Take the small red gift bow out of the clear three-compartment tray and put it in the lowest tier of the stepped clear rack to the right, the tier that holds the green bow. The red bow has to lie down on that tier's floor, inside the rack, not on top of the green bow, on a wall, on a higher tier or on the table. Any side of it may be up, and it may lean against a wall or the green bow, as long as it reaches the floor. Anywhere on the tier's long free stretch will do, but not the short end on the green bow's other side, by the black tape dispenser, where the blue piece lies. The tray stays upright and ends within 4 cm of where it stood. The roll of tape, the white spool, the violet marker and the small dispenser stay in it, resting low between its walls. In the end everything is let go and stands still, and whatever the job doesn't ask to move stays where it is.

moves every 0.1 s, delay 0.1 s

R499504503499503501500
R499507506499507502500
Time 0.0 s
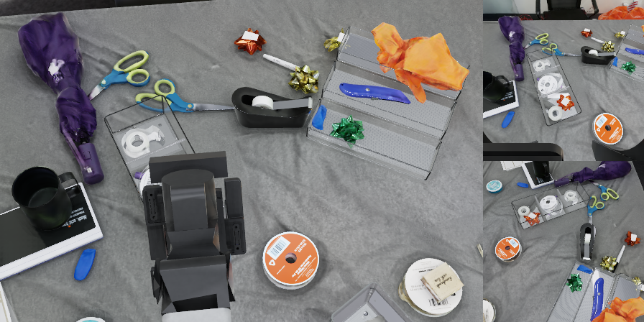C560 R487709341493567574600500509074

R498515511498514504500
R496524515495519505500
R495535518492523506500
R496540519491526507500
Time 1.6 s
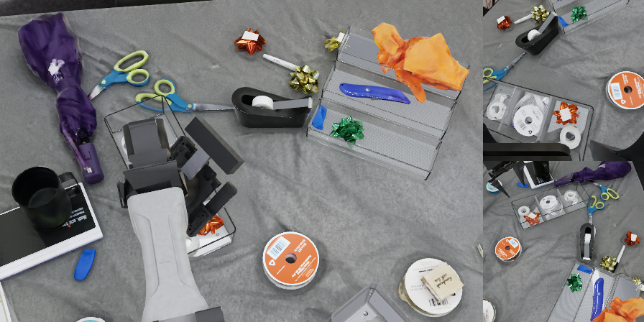C560 R481736364536580548565516426068

R496524508496516503500
R496524507496514502500
R497524504496512501500
R497523502496509501500
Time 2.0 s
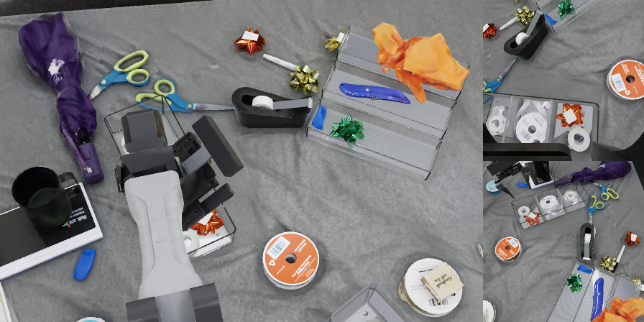C560 R480738367539582543553518417068

R497522501495508501500
R496523501495508500500
R497524502495508500500
R497523500495506500500
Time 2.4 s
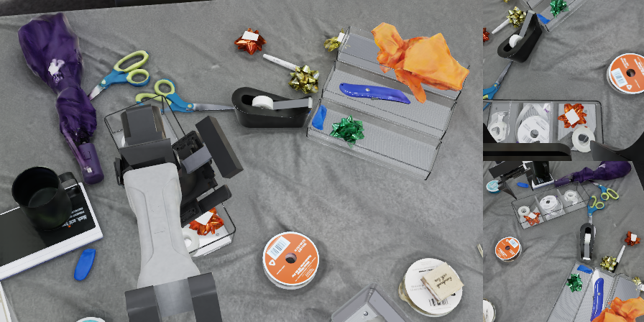C560 R479740369540583539545519413068

R498520497495504499500
R498518496495502499500
R498517496495501499500
R499518495495501498500
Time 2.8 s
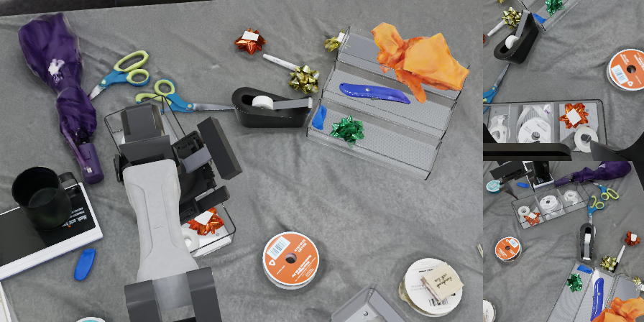C560 R479741370541583538541520411068

R499518495494501498500
R499516495495500498500
R499510498
R500502499
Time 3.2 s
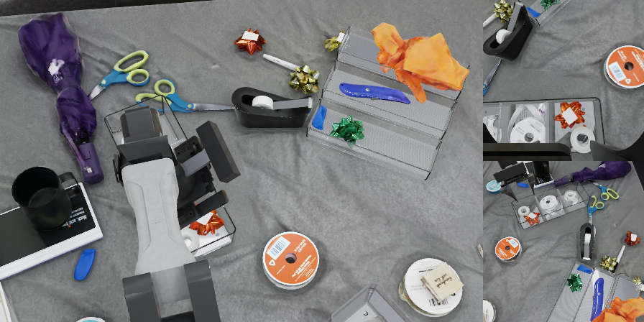C560 R479745369542584533541515410068

hold
hold
R508509503498500500500
R515518507496500500500
R521529511493499500500
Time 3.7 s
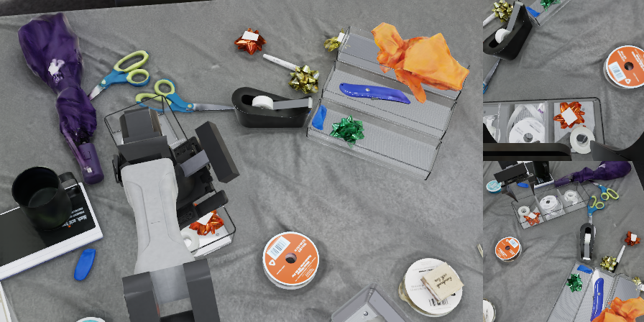C560 R479746369543584533541515410068

R527536513492499500500
R522526510494499501500
R514523506495498501500
R507521506496497502500
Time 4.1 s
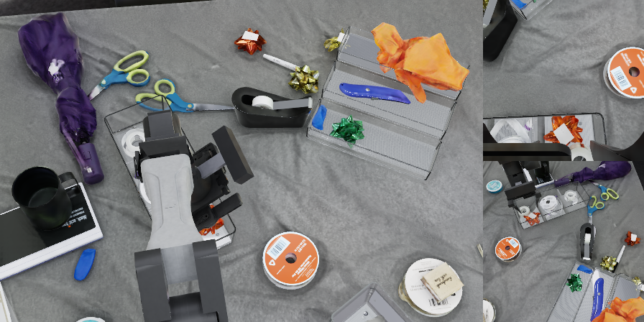C560 R485757371545586526540507408068

R504516506497497502500
R505519503496498502500
R505518503496499501500
R505516504497499501500
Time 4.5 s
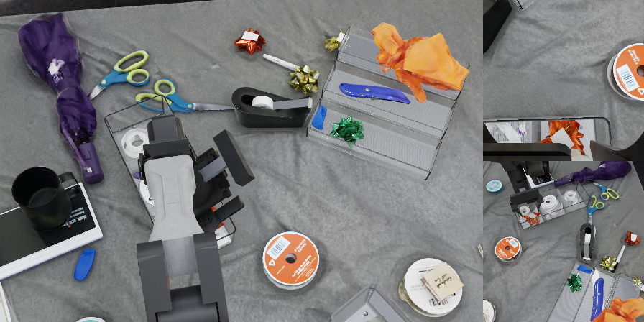C560 R485763371544587523541503409068

R505515503
R505512503498499502500
R505511502
R505510501
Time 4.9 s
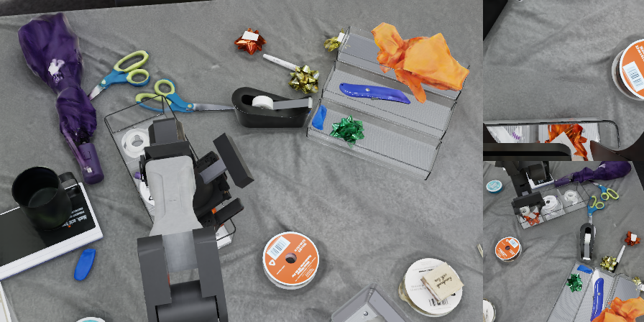C560 R485767371544587521542501409068

R505510501498500501500
R506511501
R506512501498500501500
R506510501
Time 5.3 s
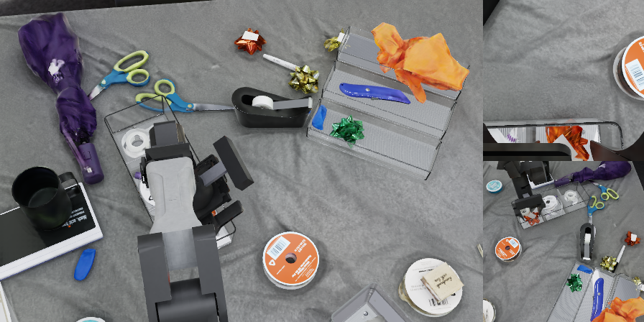C560 R485769371545587520542500409068

R506506502
R506506501
R506506501
R506506501
R506506501
R505506501
R505506500
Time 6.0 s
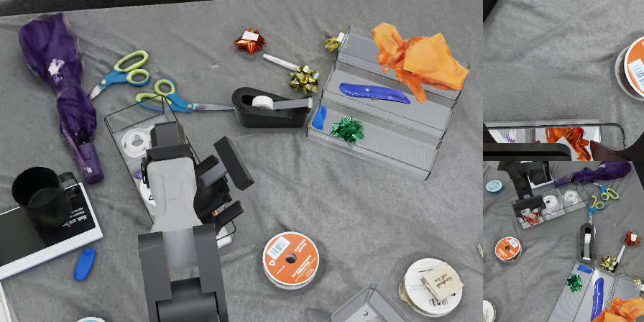C560 R486770372544588520542500409068

R504506499
R504505499
R504505499
R504505499
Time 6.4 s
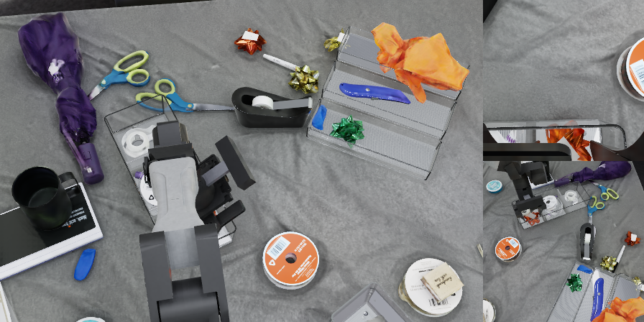C560 R486770372543588520543500409068

R504505499
R504505499
R504505499
R504505499
R504505499
R504505499
R505506499499501499494
R507506499499501499494
R507506498
R504501497
R499497498499499499471
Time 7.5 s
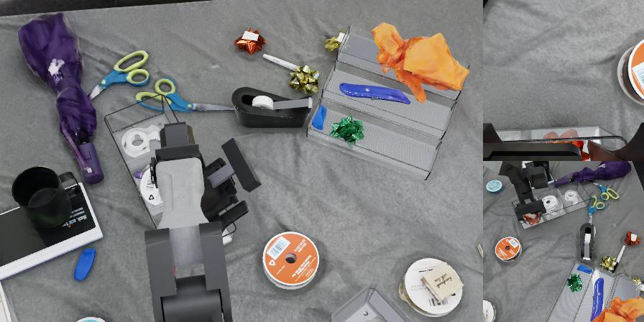C560 R488773372543588519541500409061

R499497498499499499471
R499497497499499499484
R500497497499499499505
R499497497
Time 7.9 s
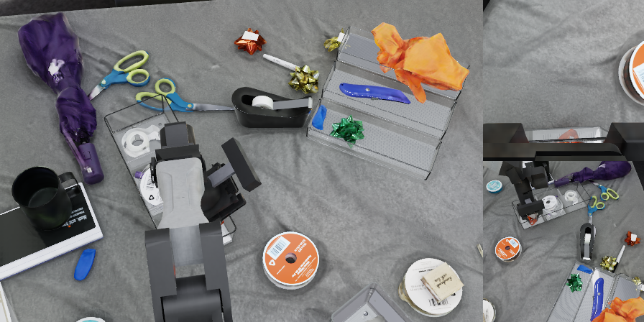C560 R488773373543588519541500409033

R499497497
R499497497
R499487499501499500500
R499478500503499500500
R499467501505499500500
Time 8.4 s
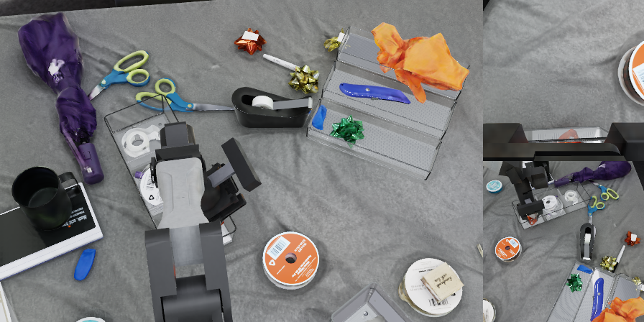C560 R488773372543588519541500409033

R498455503507499501500
R497443506511500502500
R497434509514500502500
R497436508514500502500
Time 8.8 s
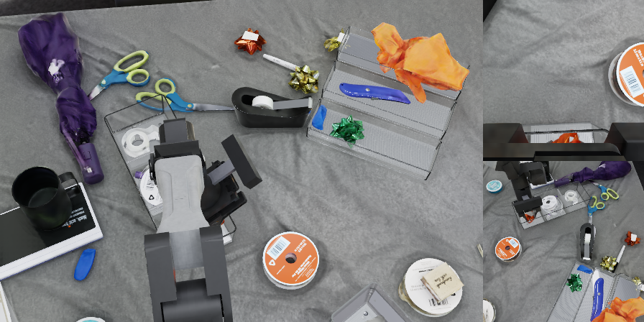C560 R488766371543588520542500409033

R497443506513500502500
R497459504509500502500
R497472502506500501500
R497479502505500501500
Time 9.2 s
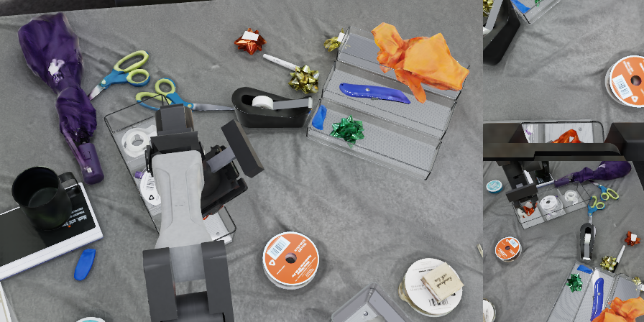C560 R488755372543587526542507409033

R497479504506500501500
R497479504506500501500
R497480504506500501500
R498481504506500501500
R499485503505500501500
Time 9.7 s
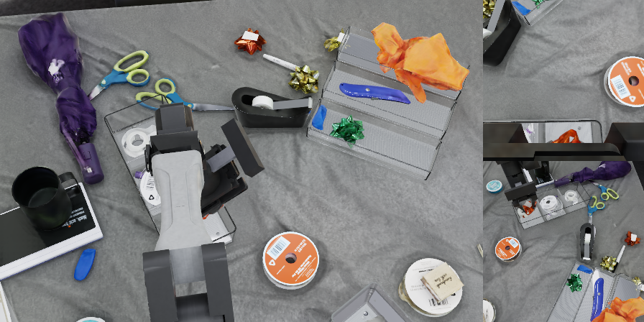C560 R488753372542586528542509409033

R499493502
hold
R500506498
R500506498
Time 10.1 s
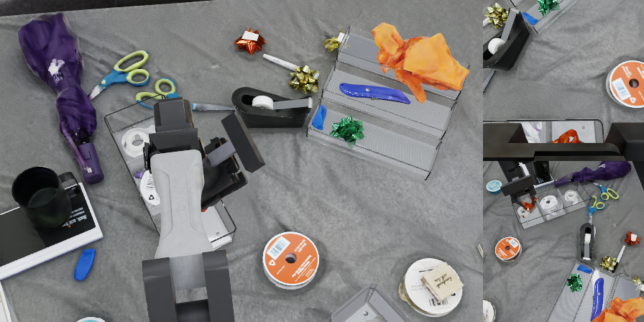C560 R488748373542585532542513410033

R500506498
R500504499
R500503500
R500503499
R500503499
R500503500
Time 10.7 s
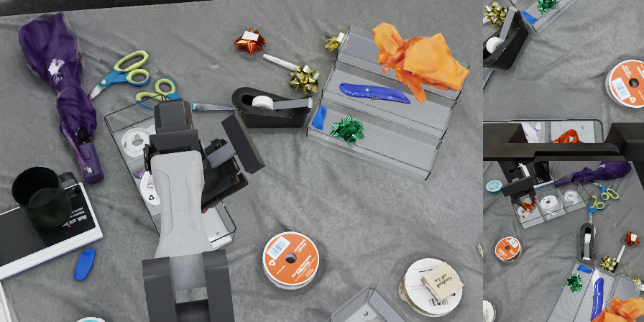C560 R488749373542585531542513410033

R500502500
hold
R509493503500499499500
R518484506
R530483511502495496500
R542483518504493495500
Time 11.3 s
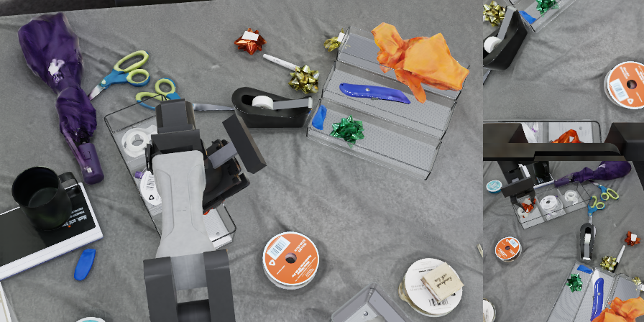C560 R490749373542585531543511410033

R546485519505490493500
R533487510503491494500
R531491506501490494500
R533493506501489493500
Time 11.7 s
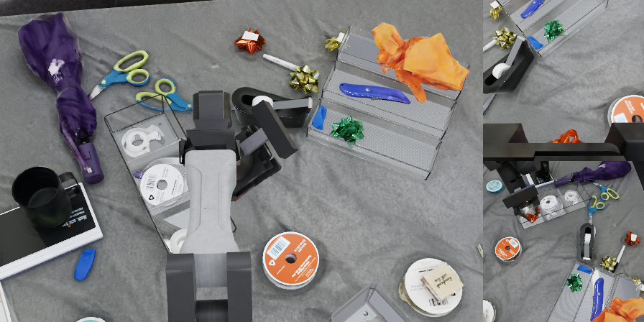C560 R503747379545581538548514413033

R540491510503488492500
R535491504502491494500
R535491503501490493500
R534490507502489493500
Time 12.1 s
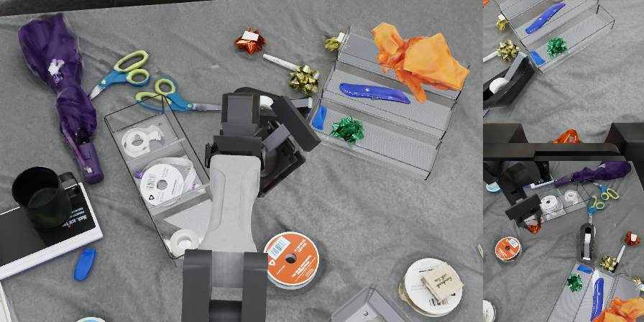C560 R514748383547577544555514417033

R538489510503487493500
R532491505502489494500
R533495504501489494500
R533496507501488493500
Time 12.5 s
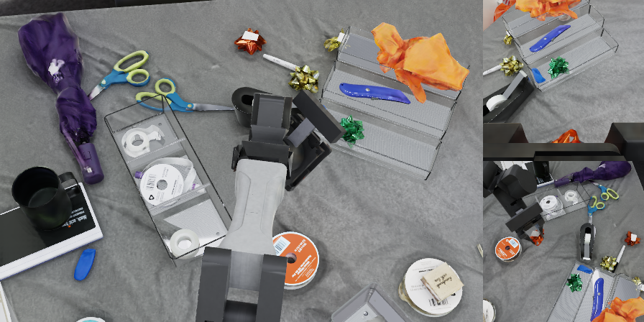C560 R527747387548571552563514423033

R538495511502487493500
R531500506500490494500
R532505507499490494500
R533509510500488493500
